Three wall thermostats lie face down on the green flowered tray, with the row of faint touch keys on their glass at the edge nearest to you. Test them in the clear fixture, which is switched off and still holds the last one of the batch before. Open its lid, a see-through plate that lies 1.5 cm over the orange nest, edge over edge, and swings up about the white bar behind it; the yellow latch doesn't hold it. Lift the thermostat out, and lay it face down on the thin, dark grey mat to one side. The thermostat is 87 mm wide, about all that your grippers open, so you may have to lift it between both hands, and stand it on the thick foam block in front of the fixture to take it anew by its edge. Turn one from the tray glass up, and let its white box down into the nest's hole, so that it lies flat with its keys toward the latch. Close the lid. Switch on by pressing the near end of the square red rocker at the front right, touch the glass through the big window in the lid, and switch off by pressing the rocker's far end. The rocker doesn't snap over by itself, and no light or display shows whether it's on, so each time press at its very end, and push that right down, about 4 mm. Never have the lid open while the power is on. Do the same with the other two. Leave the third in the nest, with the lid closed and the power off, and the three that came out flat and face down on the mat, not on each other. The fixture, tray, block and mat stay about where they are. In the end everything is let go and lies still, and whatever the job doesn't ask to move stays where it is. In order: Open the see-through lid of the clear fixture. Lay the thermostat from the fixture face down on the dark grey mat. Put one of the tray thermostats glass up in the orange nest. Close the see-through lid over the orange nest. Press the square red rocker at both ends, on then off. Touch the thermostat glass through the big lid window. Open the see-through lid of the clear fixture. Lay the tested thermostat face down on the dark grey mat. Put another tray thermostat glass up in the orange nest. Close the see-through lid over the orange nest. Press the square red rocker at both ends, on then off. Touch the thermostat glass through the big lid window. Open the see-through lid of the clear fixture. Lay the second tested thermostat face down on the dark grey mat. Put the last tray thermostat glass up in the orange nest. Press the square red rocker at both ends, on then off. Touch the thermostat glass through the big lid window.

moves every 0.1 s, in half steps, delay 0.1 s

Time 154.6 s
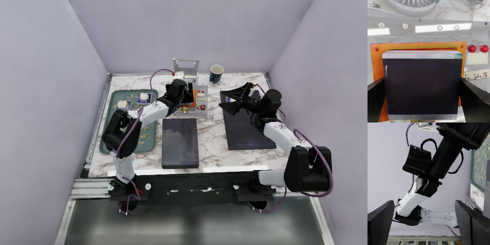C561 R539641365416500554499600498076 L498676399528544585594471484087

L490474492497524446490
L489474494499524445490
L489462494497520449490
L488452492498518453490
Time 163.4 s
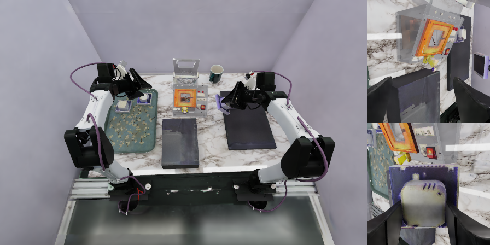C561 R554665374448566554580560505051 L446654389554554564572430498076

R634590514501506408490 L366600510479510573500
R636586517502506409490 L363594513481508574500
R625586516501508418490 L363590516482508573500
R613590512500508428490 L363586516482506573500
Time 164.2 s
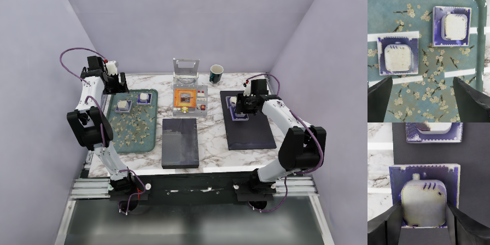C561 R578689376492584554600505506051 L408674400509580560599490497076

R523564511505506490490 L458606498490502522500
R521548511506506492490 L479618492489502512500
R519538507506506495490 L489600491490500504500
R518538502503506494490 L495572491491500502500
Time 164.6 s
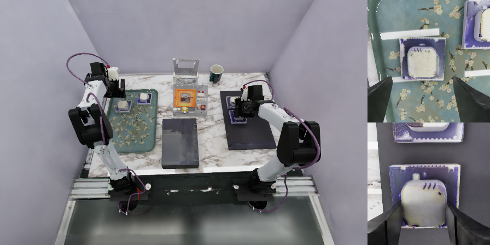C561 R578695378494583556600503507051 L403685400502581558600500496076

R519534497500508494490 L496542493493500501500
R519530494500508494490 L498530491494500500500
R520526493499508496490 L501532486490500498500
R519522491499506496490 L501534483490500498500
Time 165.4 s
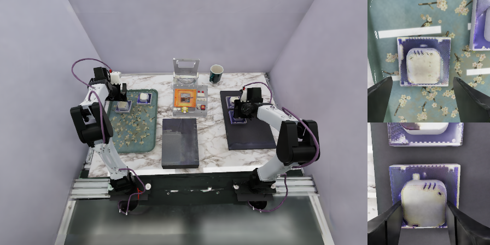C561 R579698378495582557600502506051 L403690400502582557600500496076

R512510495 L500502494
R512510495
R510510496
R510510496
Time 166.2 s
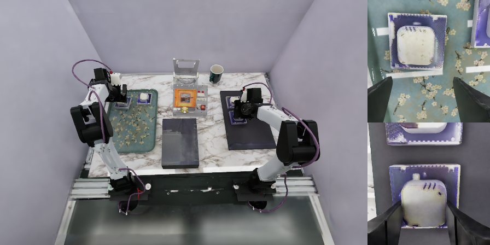C561 R579698378495582557600502506051 L402691399502583556600500496076

R510510496 L501496501
R510510496 L500496503
R506504497499502499538 L496502520500502500500
R500498500500500500538 L491506538500506500500
R500498500500500500533 L489512553500508500500
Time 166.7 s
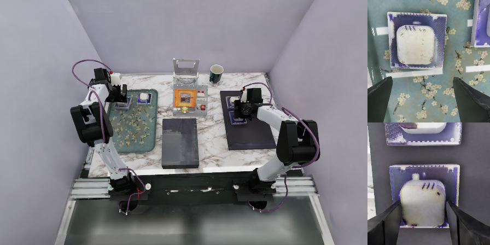C561 R580698379496581558600501505086 L402691400503583555600500496076

R494500497 L488514559503508500500
R492502494 L494506538501506499500
R493502493 L497506527503506497500
R493502493 L499508520503506497500
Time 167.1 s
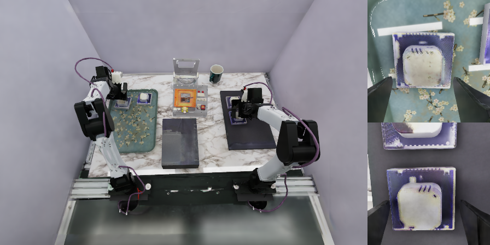C561 R580698379496581559600501504088 L400695406503584554600501493076

R492502491 L500514518506504497500
R492504491 L502518517506504497500
R493504493 L502516517507502499500
R493504493 L503512516507502499500
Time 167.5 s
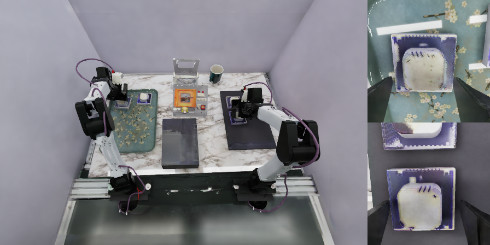C561 R580698379496581559600501504088 L400697407504584554600501492076

R493502493 L502518511506502497500
R493502493 L504522510
R494502497 L504526510
R496500498 L504526510
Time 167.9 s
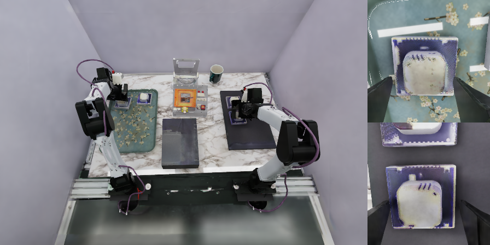C561 R580698378496582557600501504088 L400699407503584555600501492076

L504520510
L504512510
L504508510
L504506510
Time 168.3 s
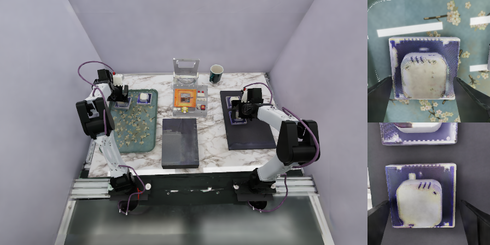C561 R580699378496582557600501504088 L400701407503584555600501492076

L505506509
L504508507
L504506504
L503504503
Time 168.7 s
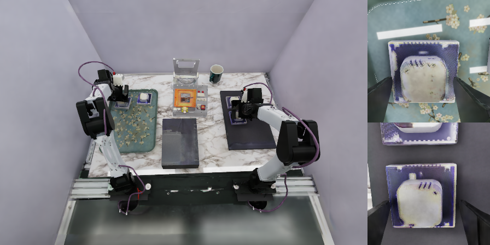C561 R580699378496582557600501505088 L400702408505583556600500492076

hold
hold
hold
hold
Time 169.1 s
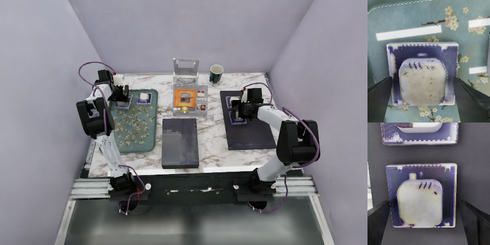C561 R580699378496582557600501505088 L400702409505583556600500491076

L499498499500500500460
L499500499500500500460
L499500499500500500468
L501500499500500500481
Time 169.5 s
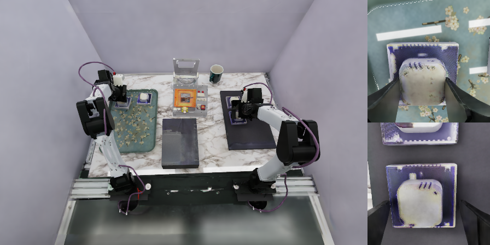C561 R580699378496582557600501505088 L400702409505583556600500491052

L501500499500500500481
L501500499500500500481
L501500499
hold
L501474499
L501448499
R499474501 L501418499
R499448501 L500390500
R499422501500500503500 L508368500503500494490
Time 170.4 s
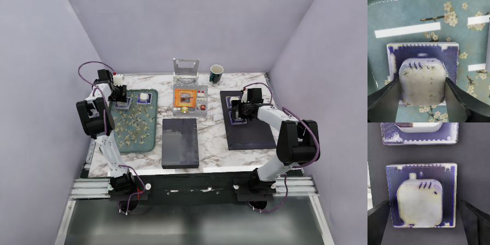C561 R580698377496583556600502505088 L401699407506585553600498491052

R496398504503500506500 L518358500506500492490
R473398497504500526500 L555368475504498472490
R450416483499500544500 L589374452504496453490
R428438471494500565500 L619372435506494438490
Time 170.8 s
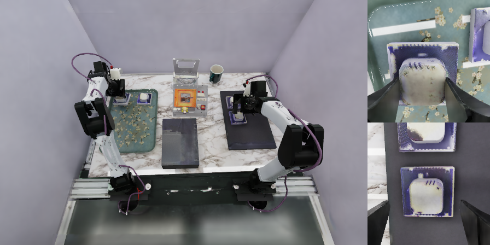C561 R577685379489580559599508507088 L404689406513585551599490492052

R418446469490502579500 L638368429509492430490
R414442473491502586500 L645370428508492425490
R411434476492502590500 L654376434508494423490
R406432474492502593500 L659380440508496420490
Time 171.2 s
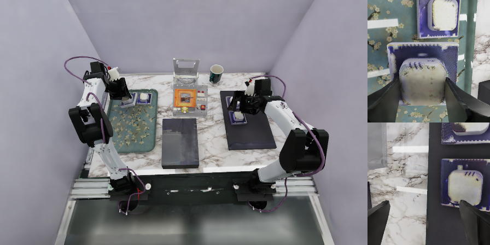C561 R565679376462574556590542506088 L421677394535578553591460499052

R404434474494502595500 L659382440510496418490
R405436475494502595500 L654378444511496417490
R406430480496502595500 L651372447514494417490
R407420487499500595500 L648366450514496417490
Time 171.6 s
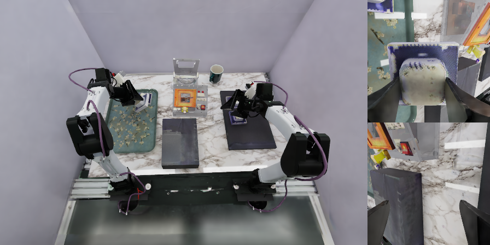C561 R552674371436556553566575499088 L442669383557562553571430505052

R406412488502500595500 L648362450516496416490
R406406488505498595500 L646360450516496416490
R404400487508498595500 L643360449516496416490
R407396487509498594500 L639356451517496417490
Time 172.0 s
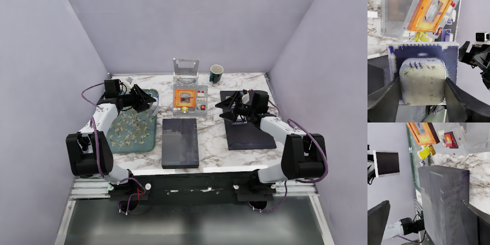C561 R539669368421527554529595494088 L464661373572540557542410510052

R408400491508498592500 L633352453520496417490
R394414490507500580500 L622362468521494430490
R382424491508502568500 L611372483521490443490
R390420494509506551500 L598388504522488461490
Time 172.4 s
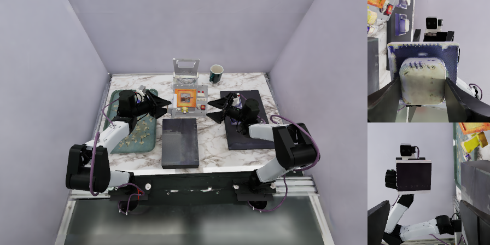C561 R521663365414501550497600493088 L485652364582517555513401511052

R413418505511512536500 L588406515521486473490
R447408518510516523500 L554426521518486481490
R466404531509518516500 L527438527516486485490
R483424526507514510500 L504440529516486488490
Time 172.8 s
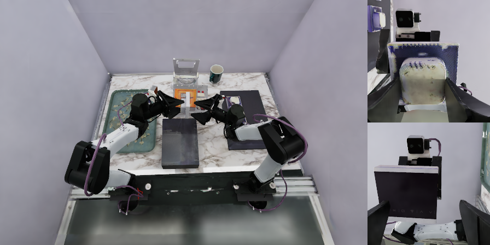C561 R507654363414489550485599496088 L497649362583511555506401510052

R496448520504512507500 L500436524519488488490
R502470514500508506500 L499436520519490491490
R502482511498506504500 L500438518519492491490
R501482510498506504500 L501440516517494492490
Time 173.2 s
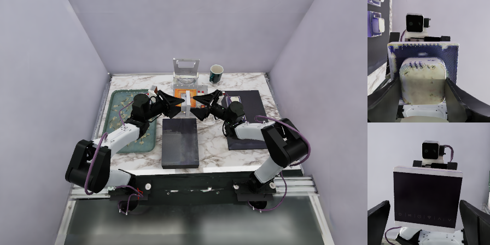C561 R507650365416487552483599497088 L496647364580509559504400509052

R501480510501506504500 L501448510515496492490
R501480507 L500468503509500495490
R501480504 L500488497
R501484501 L502498496
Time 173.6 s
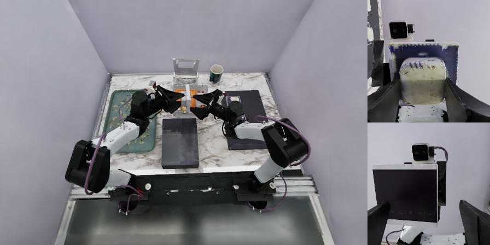C561 R507649366417487555482598497088 L496641366579502561501400502052

R500490500
hold
hold
hold
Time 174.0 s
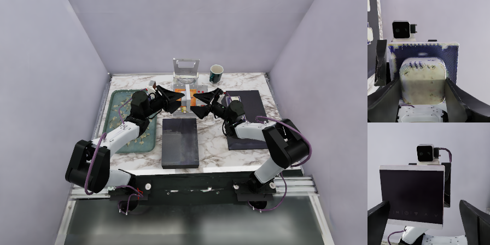C561 R507647366418485555481598498088 L496641366579502561501400502052

hold
R494494500500496500500
R489486499499496501500
R484480501497494503500
R482480500497492503500
R487478501496494501500
R492476500
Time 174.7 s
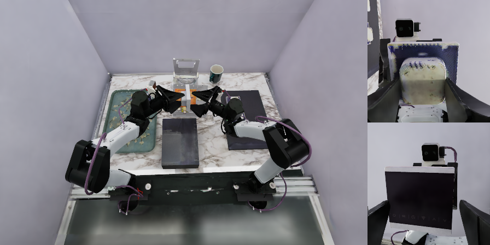C561 R505643367417483553479598498088 L496641366579502561501400502052

R494476497
R496472496
R496464496 L499504499
R496460496 L500510500
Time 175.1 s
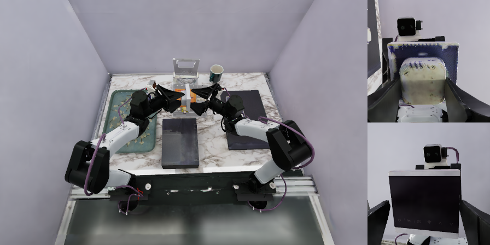C561 R504641367417486554481598495088 L496639366579501561500400501052

R495458494504496499500 L500514500
R493456493507496496500 L500516500
R492458491510496493500 L500518500
R491458490513496488500 L500518500
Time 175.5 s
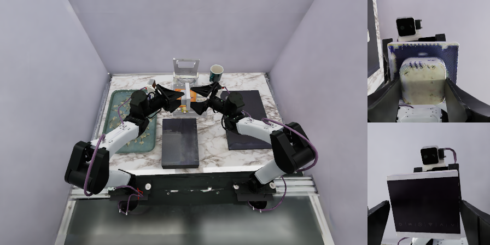C561 R504640368416492554484598490088 L496638366579500561500400500052

R489460488515496487500 L500518500
R489460488515496484500 L500518500
R486464488516496482500 L503520500496500504490
R485466486516496482500 L503522500497500506490
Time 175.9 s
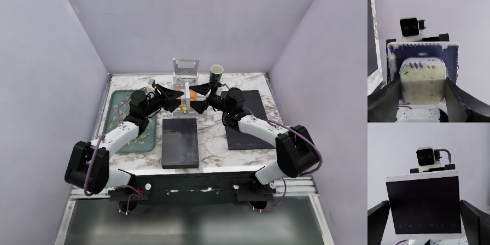C561 R503639368416499554492599489088 L496638366579499561498400501052

R485478486518494487500 L504524499498500507490
R487490485518494490500 L503526497497502508490
R487498482519492494500 L504528496498502510490
R487504482519492494500 L504526496498502510490
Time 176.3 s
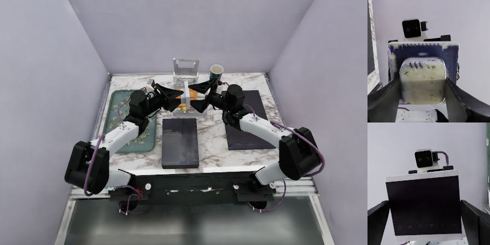C561 R503638369417503555496599489088 L495637367578498562497400501052

R487508482519492494500 L504524496500502508490
R487508482519492494500 L504524496498502507490
R488512481517490495500 L504524496498502507490
R488518481517490495500 L504522496498502507490
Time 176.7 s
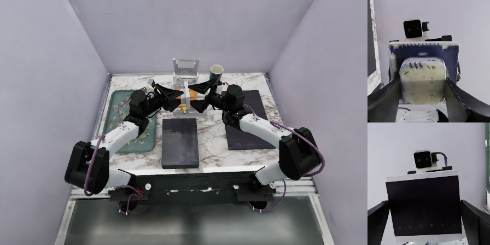C561 R503639369417503556496599489088 L495638367578499562498400501052

R488522481517490495500 L504520496497502506490
R487518482519490497500 L503514497
R487510482519490497480 L501508499
R487506482519488497480
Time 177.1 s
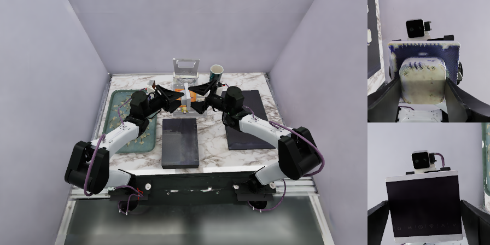C561 R503641369417504556497599489088 L496640366579502562501400502053

R487502482519488497481
R487502482517488498490
R487502482517488498490
R487502482517490498490
